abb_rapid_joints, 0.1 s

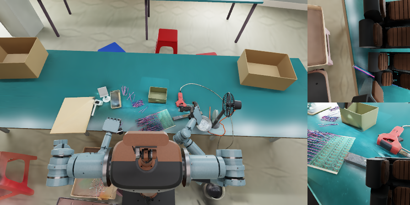R joints 107 -102 46 87 -61 -86 -66, 468 -273 122, 31 75 -58, -46 65 61, 144, tips -79 -43 124, -125 -203 92, -100 -217 86, -14 -82 62, 5 -92 53. L joints -107 -60 -6 91 -108 67 -106, 373 242 3, -3 3 -100, 97 23 -2, 0, tips -72 88 94, -66 99 99, -38 89 79, -12 82 62, 8 92 53. Camera -156 -18 1219, 53 -1 -85, 0 -100 2
T_ROB_R: MoveAbsJ [107.3,-102.1,46.5,86.8,-61.2,-86.5,-65.7], vmax, fine, tool0;
T_ROB_R: g_MoveTo 144.1;
T_ROB_R: Set_thumb [-78.9,-42.7,123.7];
T_ROB_R: Set_index [-124.8,-203.0,92.5];
T_ROB_R: Set_middle [-100.2,-216.5,86.4];
T_ROB_R: Set_ring [-14.1,-81.5,61.8];
T_ROB_R: Set_little [5.5,-91.8,52.8];
T_ROB_L: MoveAbsJ [-106.7,-60.2,-6.4,91.4,-108.0,66.7,-105.9], vmax, fine, tool0;
T_ROB_L: g_MoveTo 0.0;
T_ROB_L: Set_thumb [-71.5,88.3,93.5];
T_ROB_L: Set_index [-66.2,99.4,98.6];
T_ROB_L: Set_middle [-37.9,89.4,78.9];
T_ROB_L: Set_ring [-12.0,82.4,61.7];
T_ROB_L: Set_little [8.3,92.0,53.4];

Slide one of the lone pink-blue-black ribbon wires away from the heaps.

T_ROB_R: MoveAbsJ [108.1,-102.1,46.7,86.7,-61.0,-86.7,-66.2], vmax, fine, tool0;
T_ROB_R: g_MoveTo 144.7;
T_ROB_R: Set_thumb [-78.7,-42.7,123.7];
T_ROB_R: Set_index [-124.9,-203.1,92.4];
T_ROB_R: Set_middle [-100.5,-217.0,85.9];
T_ROB_R: Set_ring [-14.1,-81.5,61.7];
T_ROB_R: Set_little [5.5,-91.8,52.7];
T_ROB_L: MoveAbsJ [-106.0,-59.7,-6.1,91.4,-106.6,67.5,-107.2], vmax, fine, tool0;
T_ROB_L: Set_thumb [-71.0,87.6,94.1];
T_ROB_L: Set_index [-65.9,98.6,98.0];
T_ROB_L: Set_middle [-37.9,89.3,78.8];
T_ROB_L: Set_ring [-12.0,82.1,61.1];
T_ROB_L: Set_little [8.3,91.8,52.8];
